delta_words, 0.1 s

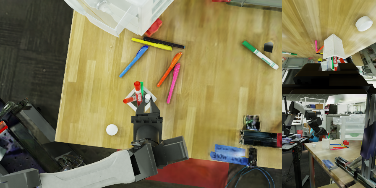R 22 878 69, 1 76 65, -100 0 2, 11. Camera 1023, 0 100 9, 100 0 0

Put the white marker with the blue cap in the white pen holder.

R right 1 down 8 near 1 tipright 1 close 11
